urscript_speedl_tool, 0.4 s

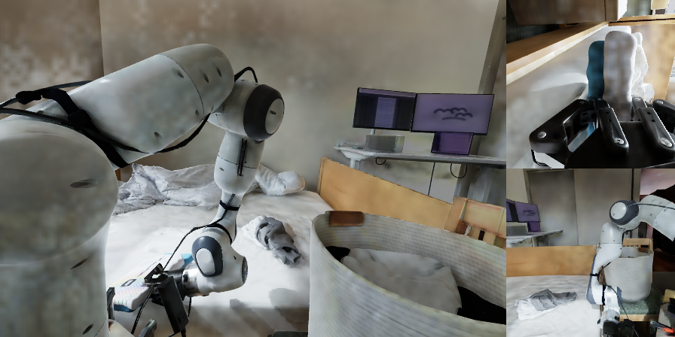R -320 501 569, -93 34 13, -33 -94 10, 24. Camera 552, 1 17 99, 100 -5 0

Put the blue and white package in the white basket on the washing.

speedl(in_tool([0.008, 0.133, -0.049, -0.01, 0.00, 0.00]), a=5)
rq_move(255)
